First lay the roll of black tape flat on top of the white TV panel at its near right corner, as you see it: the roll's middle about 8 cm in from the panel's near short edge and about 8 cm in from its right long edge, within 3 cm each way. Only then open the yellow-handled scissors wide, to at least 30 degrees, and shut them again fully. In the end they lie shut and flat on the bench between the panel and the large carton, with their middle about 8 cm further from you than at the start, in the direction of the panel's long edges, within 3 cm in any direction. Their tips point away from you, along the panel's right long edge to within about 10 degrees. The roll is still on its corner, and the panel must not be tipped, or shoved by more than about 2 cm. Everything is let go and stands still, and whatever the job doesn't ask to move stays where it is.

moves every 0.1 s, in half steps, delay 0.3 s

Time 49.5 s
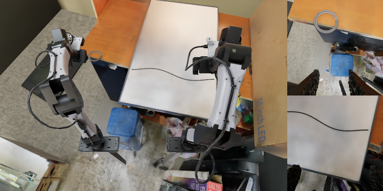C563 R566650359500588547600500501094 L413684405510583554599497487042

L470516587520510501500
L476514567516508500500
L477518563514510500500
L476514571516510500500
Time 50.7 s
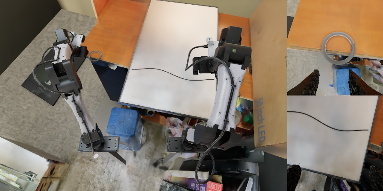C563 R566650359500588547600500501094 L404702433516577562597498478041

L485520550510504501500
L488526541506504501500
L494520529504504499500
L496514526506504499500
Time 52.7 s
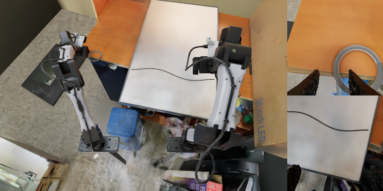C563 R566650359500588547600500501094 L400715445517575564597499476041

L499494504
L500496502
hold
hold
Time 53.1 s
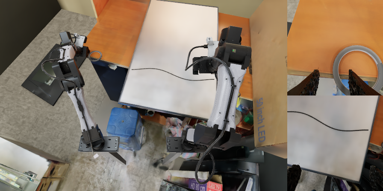C563 R566650359500588547600500501094 L400715445517574565597499475041

hold
L502508498
L502514500
L502516498
L504522499
L505530497496498497500
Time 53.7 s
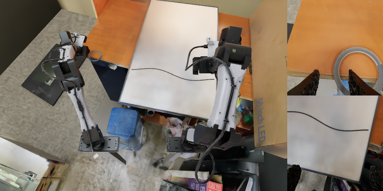C563 R566650359500588547600500501094 L400714446517574566597500475041

L505532495494498497500
L507536493492498497500
L509538491492498497500
L507534493494498497500
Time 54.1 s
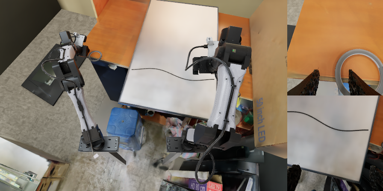C563 R566650359500588547600500501094 L400715447517573567597501475041

L509534493494498497500
L509538493494498497500
L509540491492498497500
L511542491492498497500
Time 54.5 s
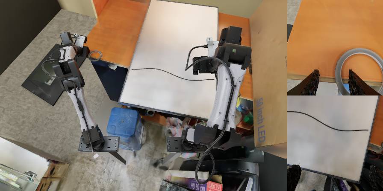C563 R566650359500588547600500501094 L400716447517573567597501475041

L511542491492498497500
L511538491492498497500
L509540491492498497500
L510542489492496497500
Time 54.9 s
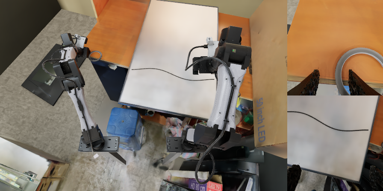C563 R566650359500588547600500501094 L400719447517573566597500475041

L510540489492496497500
L510538489492498497500
L507536491494496497500
L505536491494496497500
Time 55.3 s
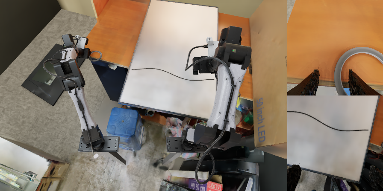C563 R566650359500588547600500501094 L401722447517573566597500475041

L506536489492496497500
L505534491492496497500
L505536491492496497500
L505532491494496497500
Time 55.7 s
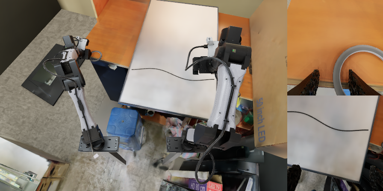C563 R566650359500588547600500501094 L401723447517573566597500475041

L505528491494496497500
L505524491494496497500
L506522489492496497500
L508522489492496497500
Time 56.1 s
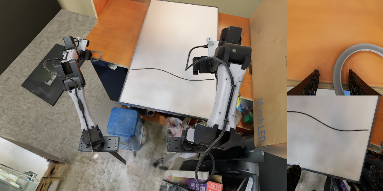C563 R566650359500588547600500501094 L401725447517573566597500475041

L506522489492496497500
L506522489492496497500
L506522487492496497500
L506522487492498497500
L506522485490498499500
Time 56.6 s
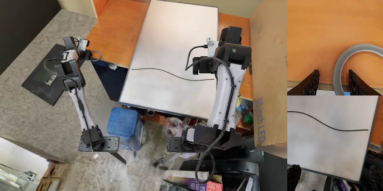C563 R566650359500588547600500501094 L401725448517572567597500475041

L504522482488498498500
L504522482488498498460
L506520485490500497460
L506518485490500497482
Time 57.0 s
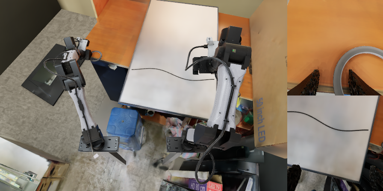C563 R566650359500588547600500501094 L401725448517572568597501475030

L506518485490500497490
L506518485490500499490
L506518485490500499490
L508518485490500497490
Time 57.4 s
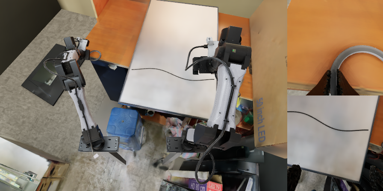C563 R566650359500588547600500501094 L401725448516572568597501476011

L508518485490502497490
L508518485490502497490
L508518485490502497490
L506518485490500497490
L506518485490500499490
L506518485490500499490
L508518485490500497490
R514510504498504500460 L505488491494500497490
R527522506496508501460 L501458496496500499490
R531526508496510501460 L500446498498500500490
R544538514496514501473 L500418498
R552540521498514502484 L498390502
R555542524498516502500 L497368506506500503490
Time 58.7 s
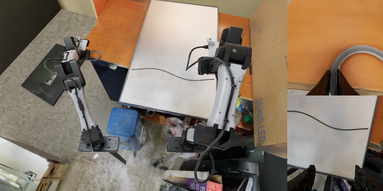C563 R568652358501590545600500497045 L401725448517573566597499476011

R559542528500516502500 L512350504512502504490
R539526524502508500500 L509358511517502506490
R541526524502510500500 L521344507521504507490
R527516520 L512356512523504507490
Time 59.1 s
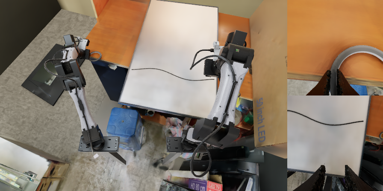C563 R576659360504592540599502487029 L403723445518578559597495477011

R540528520500508500500 L520352505523504507490
R548536521500512502500 L537370495523508505490
R557544522498514502500 L557386484522510505490
R559546524498516502500 L569392483525514506490
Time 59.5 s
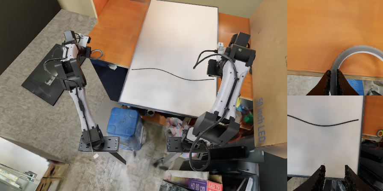C563 R580662361505592539598502482029 L407714443519578559597495475011

R545532523500510500500 L548390507531510508490
R546532521500512500500 L542386516535510509490
R552534519500514500500 L542386516537510507490
R560544519496518499500 L554390506537512507490
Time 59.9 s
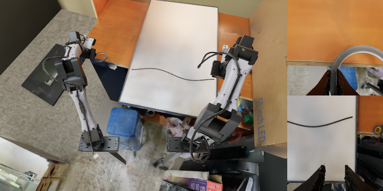C563 R588669363506593535597503475029 L420714434525582552595491469011

R548538517498516500500 L542390516537510507490
R548538515498516500500 L546390521540510506490
R555538514498518500500 L548392521540510506490
R565544515496522499500 L557398510538510505490
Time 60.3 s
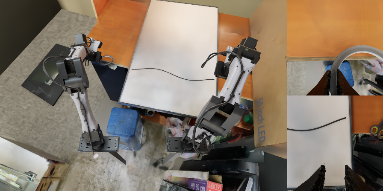C563 R594674365507594533595503469029 L430714428528582550593491464011

R555538514496520499500 L546394521538508505490
R553536513496520499500 L548394521538510503490
R557536514496520497500 L548396519538510503490
R567540513494524497500 L559402510536510501490
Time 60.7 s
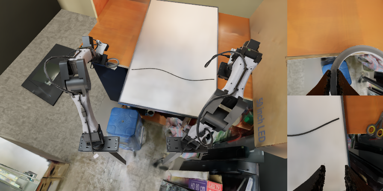C563 R601681367508595530593504463029 L441714423530582549590491458011

R559530512497520495500 L548400519536508501490
R561524515499520496500 L554400522538508501490
R564520519501522494500 L554402520538508499490
R572528520499524494500 L563404511536510499490
